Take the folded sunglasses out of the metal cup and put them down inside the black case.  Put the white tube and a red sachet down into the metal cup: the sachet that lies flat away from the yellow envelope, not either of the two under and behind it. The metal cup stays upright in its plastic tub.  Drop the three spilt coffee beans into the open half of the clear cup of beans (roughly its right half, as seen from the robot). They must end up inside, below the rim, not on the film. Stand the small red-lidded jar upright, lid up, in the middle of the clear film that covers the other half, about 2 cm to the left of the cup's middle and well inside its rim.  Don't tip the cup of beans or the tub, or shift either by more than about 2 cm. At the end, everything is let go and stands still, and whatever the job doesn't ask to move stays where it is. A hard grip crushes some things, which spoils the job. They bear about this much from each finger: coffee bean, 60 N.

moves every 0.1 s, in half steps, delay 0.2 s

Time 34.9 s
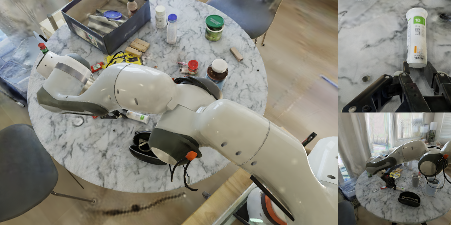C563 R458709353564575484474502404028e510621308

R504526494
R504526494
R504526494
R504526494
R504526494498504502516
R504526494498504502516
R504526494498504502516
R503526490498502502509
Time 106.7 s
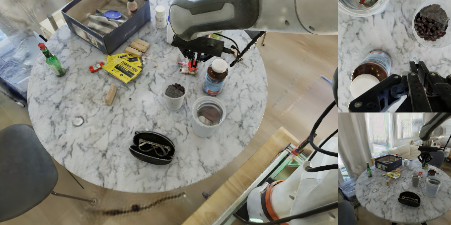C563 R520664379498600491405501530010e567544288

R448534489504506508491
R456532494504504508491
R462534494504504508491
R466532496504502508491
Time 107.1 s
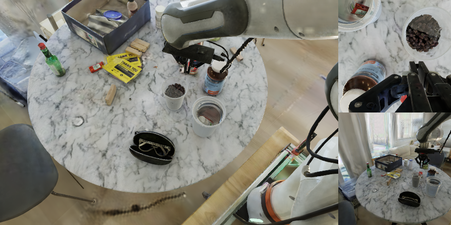C563 R514667375497599490405501532010e565545288

R470530496504502508491
R472524499504502508491
R474522499504502508491
R474520501504502508491
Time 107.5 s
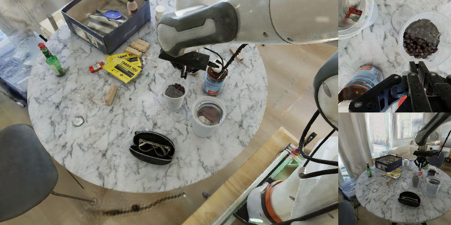C563 R512672373497599490406501533010e563546289

R474520499504502508491
R474520499504502508491
R476518499504502508491
R478512503504502508491
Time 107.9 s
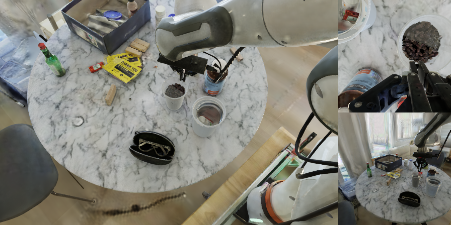C563 R511674372497599490406501533010e561546289

R478508505504500508491
R480504505506500508491
R480502505506500508491
R480502505504500508491
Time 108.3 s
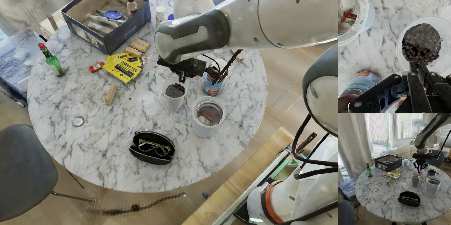C563 R511676372497599490406501533010e560546290

R482502505504500508491
R484502503504500508491
R492502504
hold
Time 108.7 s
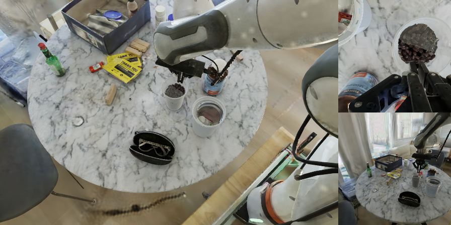C563 R509676372495600491406499534010e560546290

hold
hold
R504498502
hold
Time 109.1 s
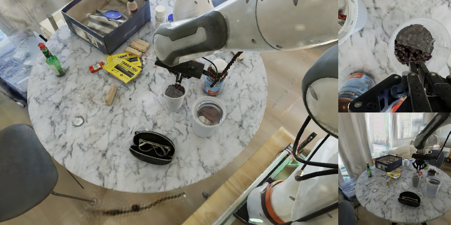C563 R508677372494599492406496534010e560546290

hold
hold
hold
hold
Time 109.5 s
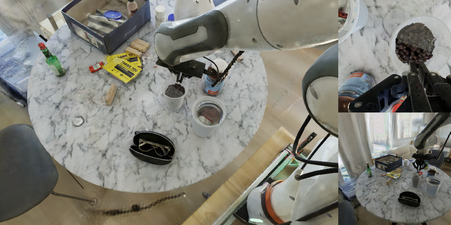C563 R509677373493599492406496533010e560546290

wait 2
R500498500500500500514
R500498500500500500511
R500498500500500500511
hold
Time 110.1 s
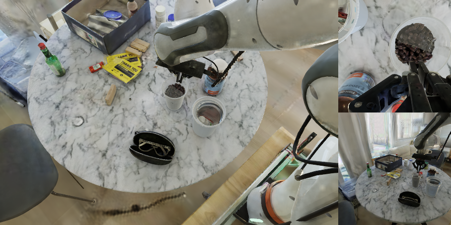C563 R508677373493599492406496533014e560546290

hold
hold
hold
hold
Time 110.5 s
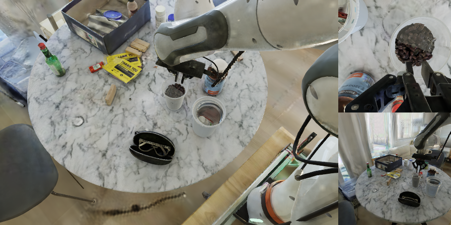C563 R508677373493599492406496533020e560546290

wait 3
R506480506
R513458515
R515422525
R515394529
R487400525500500494512
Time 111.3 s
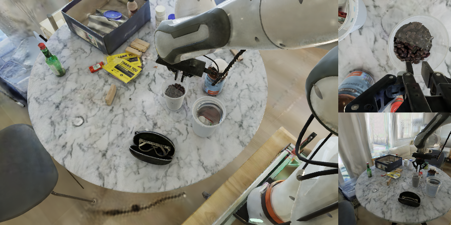C563 R508674374492599493406495533020e562546289

R459418520500502492512
R445446513501504490510
R428486504501504488500
R420518500503502486500
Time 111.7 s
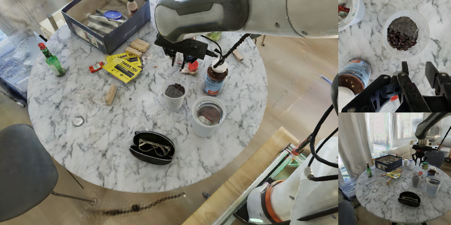C563 R505660377490599493406493532032e566545287

R414540499503502484500
R412558501503504484500
R412566505505504486500
R411570509505504488500
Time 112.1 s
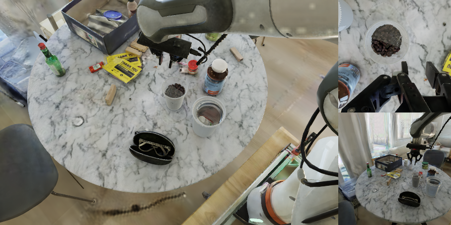C563 R494658375492599494405494532032e561546288

R411572509505504490500
R409574507504506492500
R409576507506506492500
R412580505506506494500
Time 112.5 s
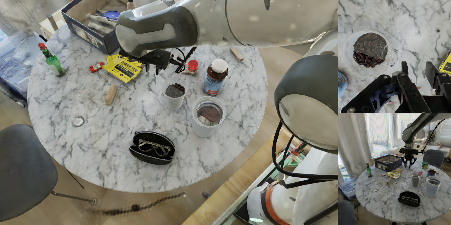C563 R483666374496600495405497531032e552550291

R414584503506506494500
R424576504504506494500
R426580504504504494500
R426584504506504494500
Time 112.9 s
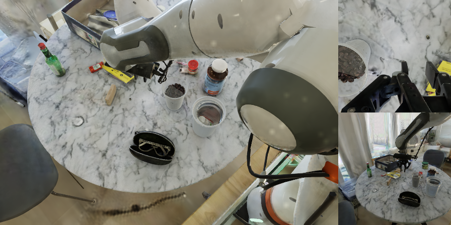C563 R472676373497600497405498531032e542555293

R442568505504504494500
R446572505504506494500
R450574503504506496500
R460558506504504496500
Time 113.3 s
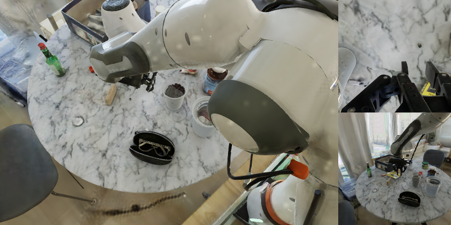C563 R465685372499600498405499531032e535561295

R468564504504504498500
R474564505504504498500
R478554505
R482554505
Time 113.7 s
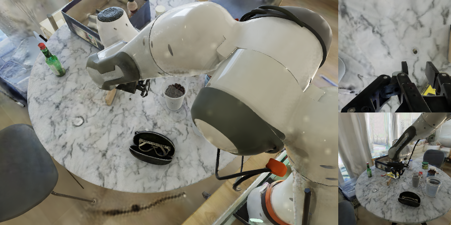C563 R461692372499600498405500532032e530565296

R484550505
R484546505
R486542503
R486538503
